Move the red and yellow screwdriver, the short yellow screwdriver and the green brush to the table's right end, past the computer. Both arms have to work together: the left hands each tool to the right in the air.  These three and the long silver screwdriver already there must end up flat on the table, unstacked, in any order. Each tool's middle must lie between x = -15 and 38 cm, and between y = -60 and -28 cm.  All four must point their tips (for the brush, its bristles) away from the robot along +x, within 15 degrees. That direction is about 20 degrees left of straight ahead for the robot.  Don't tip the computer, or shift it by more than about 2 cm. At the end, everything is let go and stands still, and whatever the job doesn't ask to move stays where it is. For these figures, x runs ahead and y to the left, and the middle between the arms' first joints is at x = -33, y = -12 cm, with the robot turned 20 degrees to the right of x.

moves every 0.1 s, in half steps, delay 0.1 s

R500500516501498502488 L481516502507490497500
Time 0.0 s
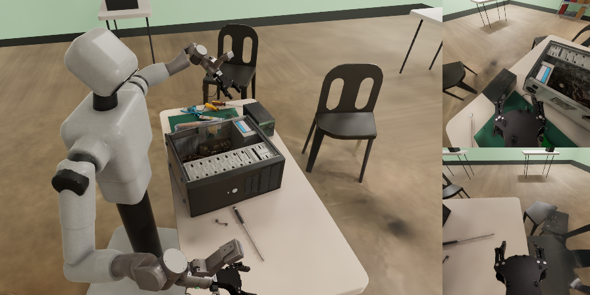C540 R517712348581557515517501402070e392705360 L514685568567559454444499417071e396666564

R498500530503494503488 L461530506513480494500
R500500544503492503492 L448544506518478493500
R499500550504492505500 L446548510521480491500e415524446
R498500542503492503500 L457540507518486493500e431514453
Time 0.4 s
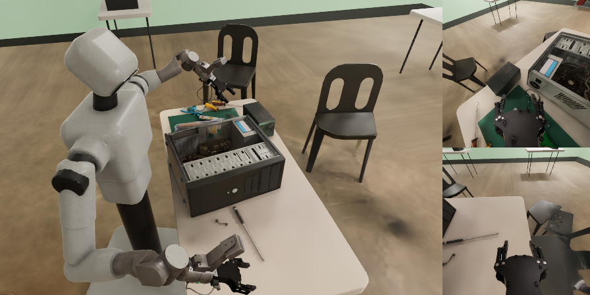C540 R516713352579558518520503402059e392705360 L509691570573560467454508412071e387671559

R500500541504492502500 L455544511516486497500
R500502544504492502500 L456546515519484495500
R500502544504492502500 L453552512517484496500
R498502545504492505500 L454552509514482499500
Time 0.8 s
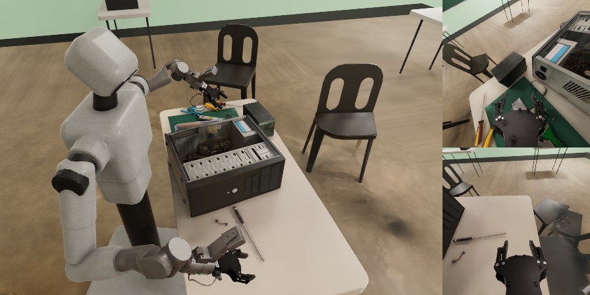C540 R516713361577559524526506403059e393705360 L499701573579559487467524409071e373675547

R499502547504492505500 L453554512513478503500
R501500546503492503500 L453554512511478504500
R499506550504492505500 L454554509505476509500
R498508558505490503500 L452558508499470514500
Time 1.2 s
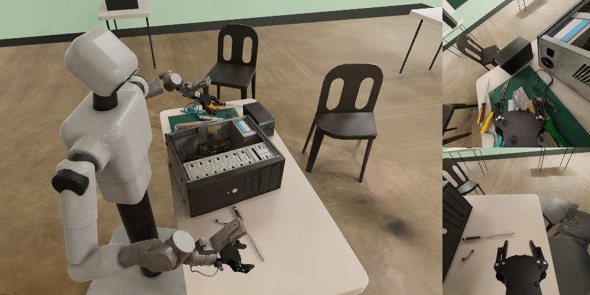C540 R516714369574561528530508405059e394705360 L491710577579561503479532408071e365677537

R500504541504494502500 L468536502499480511500
R498506542503494503500 L476530496494480512500
R499508552504490505500 L470534501493472516500
R498512564507488505500 L470534491490470519500
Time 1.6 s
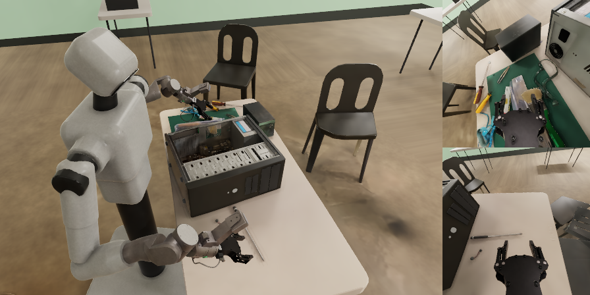C540 R515716379570562534535512407059e396706362 L482720579570569517495529404071e363679531

R498514564507490505500 L475526485488470520500
R498518564505490506500 L482518478485472520500
R498520561505488506500 L489512473485474520500
R499522560505488506500 L496502473485474520500
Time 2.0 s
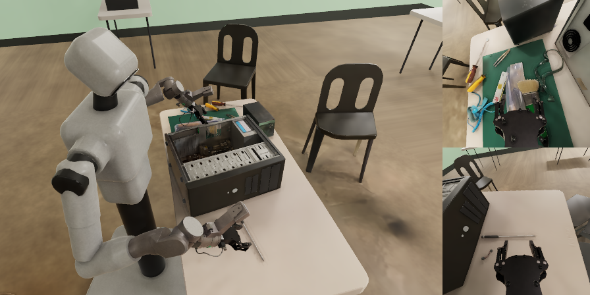C540 R515719391565564542541517410059e398707364 L475726576553582524513520403071e366682531

R498522558505490506500 L500498472485474520500
R499514540504494505500 L486504483490478523500e510384620
R500514531503494503500 L474510477487474531500e529396615
R500516531503494503500 L471512477486474534500e544420598
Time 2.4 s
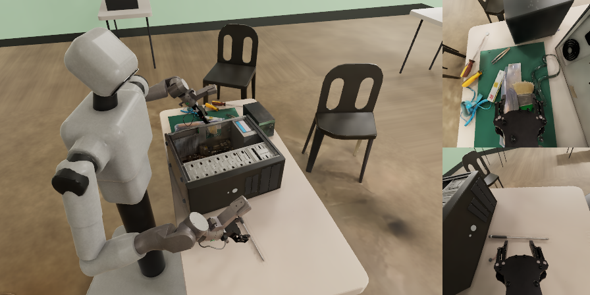C540 R515722401560564548546521414059e400707366 L478725573548585523523514404071e369676542

R498516532503494503500e505504519 L473510476486474534500e550426591
R500512523e504504517 L475508479488480530500e546428579
R499508521504496502500 L479506484490482526500e545424572
R500508518 L485502491494486521500e539428558
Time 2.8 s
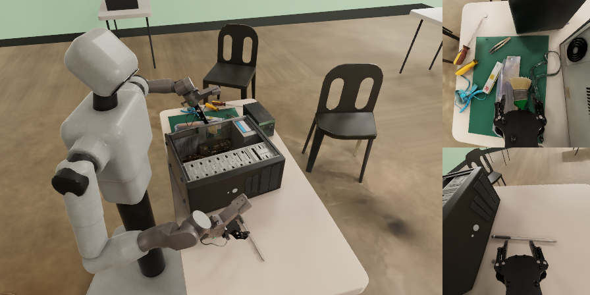C540 R514725406557565550548523416059e401708368 L475726569533592521533509406071e374666554

R500508516 L493500501497494513500
R500508516501498502500 L497500500498494507500
R500508513 L499500498498492507500e522456524
R500506513501498502500 L499500496498494507500e525452524
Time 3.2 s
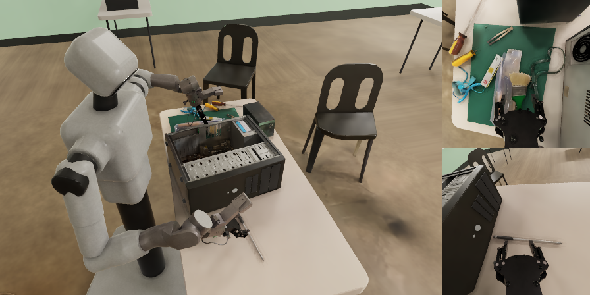C540 R514726408556565552549524417059e401708369 L474726567524595519539509408071e380656561

R500506513 L496500498498496507500
R499506508 L497500500498498504500
R501504504
hold
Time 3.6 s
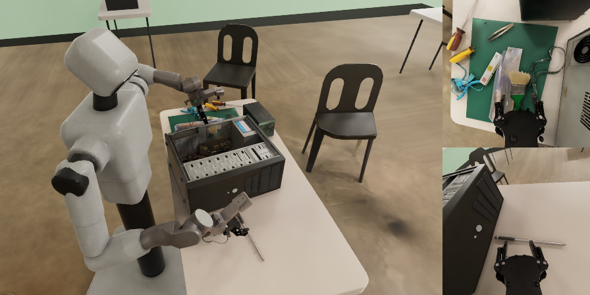C540 R514727410555564553550525417059e402708370 L474726567521596518541508409071e383651564

hold
hold
Re503492469
Re505484439
R498504494e506478425
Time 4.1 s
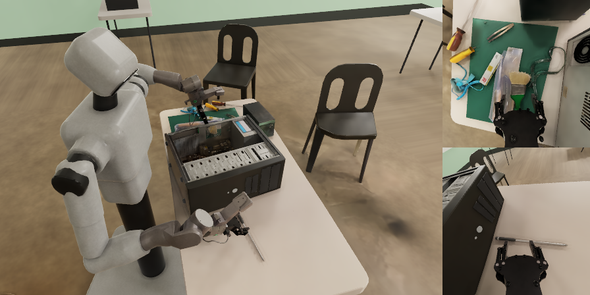C540 R514727411555564553550526417059e402707367 L474726567520596518541508409071e383651564

R499502496e509472426
R498506491e513466420
R498510488e513460415
R499512486494500502500e518454414
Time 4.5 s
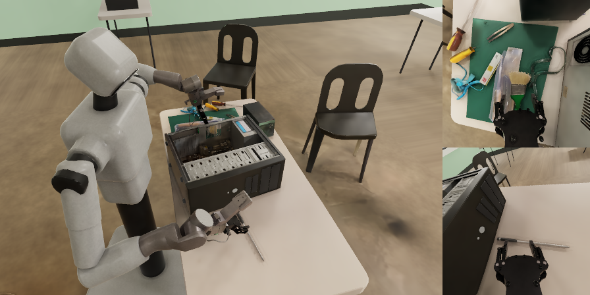C540 R514726412555563555551526418059e403703355 L474726567520596518541508409071e383651564

R497508490e519448412
R497508490e522438407
R497508490e526430405
R497508490e529426409
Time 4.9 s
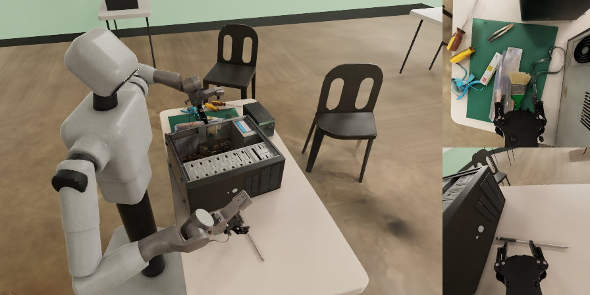C540 R515726412555563554552525418059e406697345 L474726567520596518541508409071e383651564

R497508487e531426421
R497508487498504504500e530426429
R499510486499506506500e531422434
R497510484501506504500e533418439
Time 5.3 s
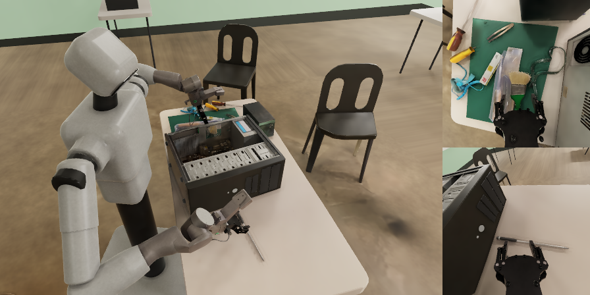C540 R514726412554564555553524419059e411687333 L474726567520596518541508409071e383651564

R498510481500506503500e534416444
R499510480498506504500e537414450
R500508482498506504500e540414457
R502506480500508503500e539412463
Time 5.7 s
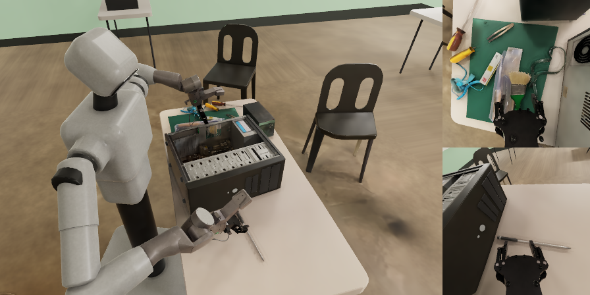C540 R514726413554564555553525419059e417676325 L474726567520596518541508409071e383651564

R499508480500508503500e540408467
R500506482500506503500e546400471
R500504482e554392474
R502506477500506503500e548398479
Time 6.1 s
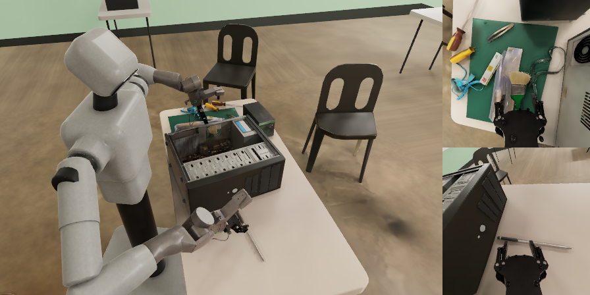C540 R514726414553564555553525419059e422667322 L474726567520596518541508409071e383651564

R503508469500508503500e536412481
R505508462500510503500e526426484
R507510458497512503500
R507510458497512503500
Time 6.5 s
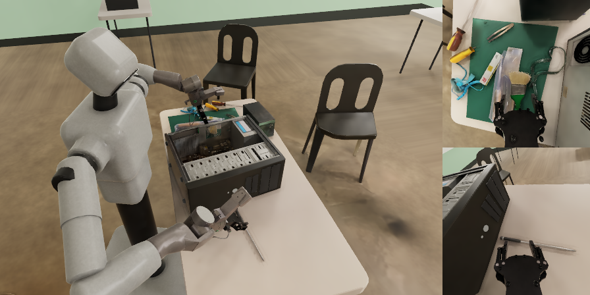C540 R513726415553564556555525420059e427660321 L474726567520596518541508409071e383651564

R505510465500512503500e502466490
R502510468501512504500e502468490
R504508466500512503500
R504508466500512503500
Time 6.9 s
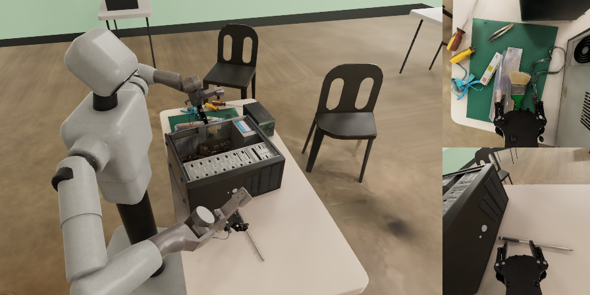C540 R514726414553564556555525420059e428657321 L474726567520596518541508409071e383651564

R502510468501510504500
R497512477500506503500
R495514484
R495512491
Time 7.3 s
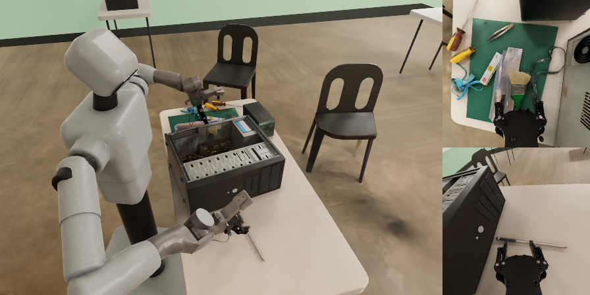C540 R515726411555564554551525418059e427655320 L474726567520596518541508409071e383651564

R497506497
R497504497
hold
hold
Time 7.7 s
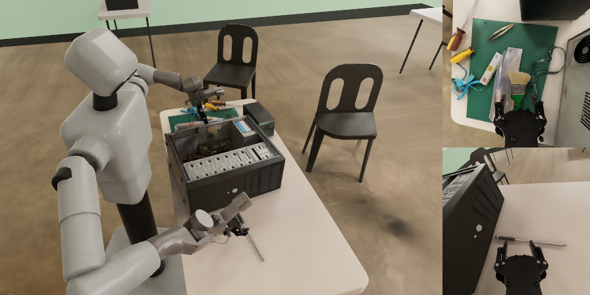C540 R514727410555564553551525418059e427655320 L474726567520596518541508409071e383651564

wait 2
R501500504499506506507 L496500498
R501500507498510510507 L492500496501500502500
R501498520494516515505 L485506494
R503498526491524520500 L480512491504502502500
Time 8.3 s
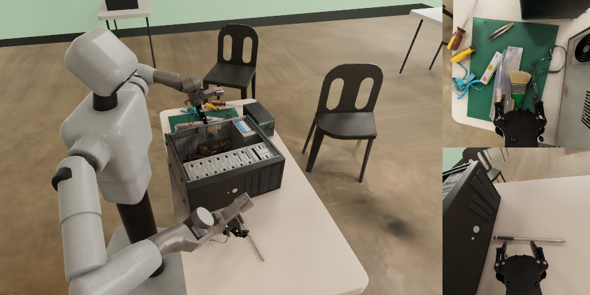C540 R514728410555569548543526414065e429656321 L473726567520596519541509409071e383651564

R502496534492526522500 L482524494
R502496537494526521500 L491530495
R503498536492526522500 L497532500
R505500535493526523500 L503528503500500500500
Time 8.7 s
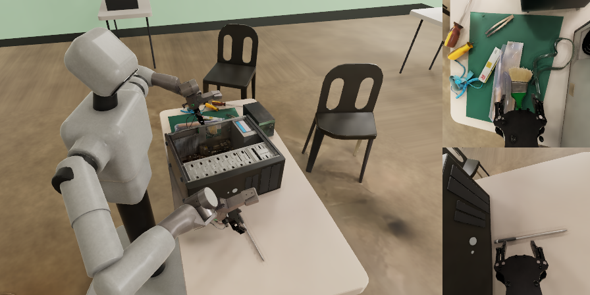C540 R514729414550581532520525405065e439659327 L470731566519596521540512409071e381651564

R508500535492526522500 L505526503
R506504533492528522500 L505522503
R506510536492528522500 L504520502
R506518533492528522500 L504518502
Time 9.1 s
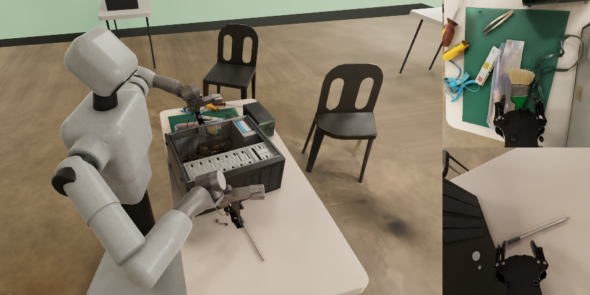C540 R514731419540590517495520402065e450662338 L471735567519596521540512409071e383652564

R506530526492526522500 L506518501
R504538517494526521500 L504516502
R502540509495518517500 L504514502
R502536506498512510500 L504512502
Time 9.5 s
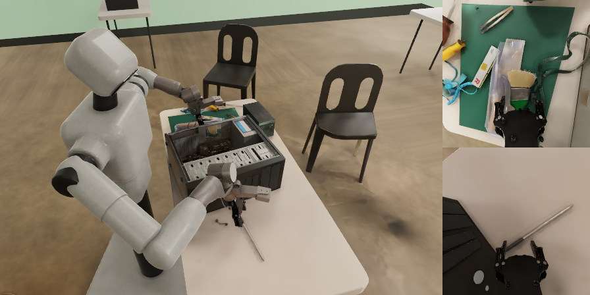C540 R515736422529596506476513404065e458664350 L471738568519596521540512409071e384652565

R494522489492506506488 L504508499500500500460
R484512480489500506488 L500508497498500501460e500512497
R484504487494498502476 L498508491496500501460e497512497
R489502496498500501482 L496508488496500501460
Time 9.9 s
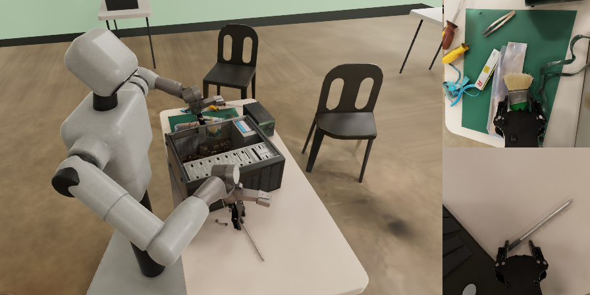C540 R514741420524597499470507405052e459666353 L472739570519595523540514409054e385653565

R491502495500500500479 L494504487496500501460
R489504493500500500487 L494506487496500501460
R488506489500500500485e498490488 L496506488
R490506490500500500491e498490488 L495506491
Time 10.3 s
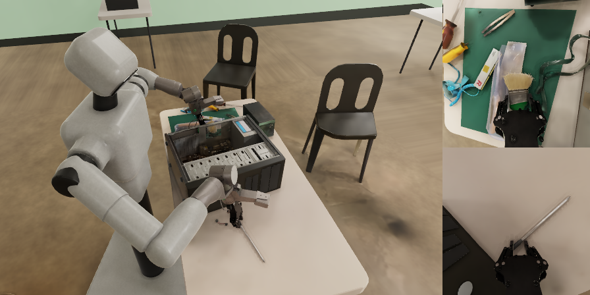C540 R512741419524597499470507405027e458666351 L472738569519595523540514409054e384653564

R495504494498500501485 L495506491
R499504506500500500488 L495506491
R499504506500498500482 L495506491
R498504504500498500487 L495506491
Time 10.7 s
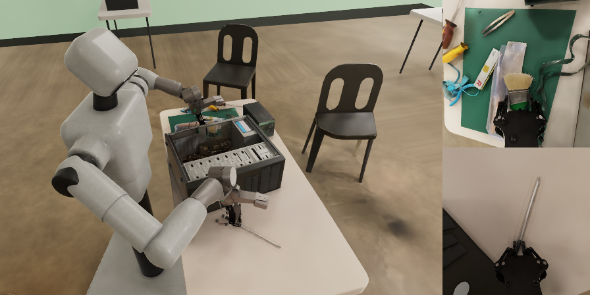C540 R512742418524597499470506405013e458665351 L472738569519595523540514409054e384653564

R498504504500500500488 L495506491
R500504503500500500488 L495506491
R497504503498498501488 L495506491
R498498501501494502490 L495480491
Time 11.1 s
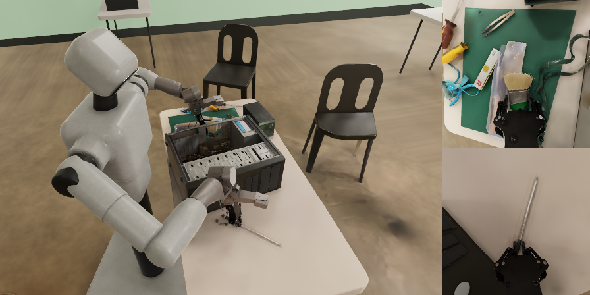C540 R512742419524597499470506405013e458664351 L472738569519595523540514409054e384653564

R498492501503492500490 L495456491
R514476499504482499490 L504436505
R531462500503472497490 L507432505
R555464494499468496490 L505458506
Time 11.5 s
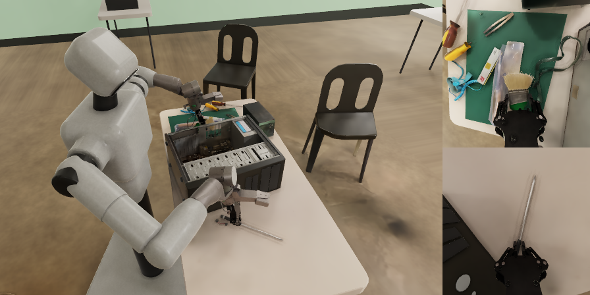C540 R512740419523597503481508402012e458663349 L471730567518596520539512409054e383652564

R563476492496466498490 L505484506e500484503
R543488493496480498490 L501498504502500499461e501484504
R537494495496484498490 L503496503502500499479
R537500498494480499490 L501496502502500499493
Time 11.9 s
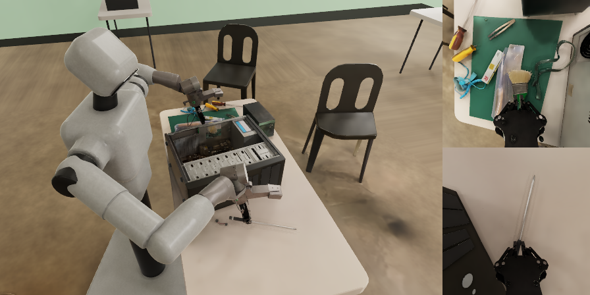C540 R521736418523597505498506400012e461658350 L471727568519596521540512409007e382650564

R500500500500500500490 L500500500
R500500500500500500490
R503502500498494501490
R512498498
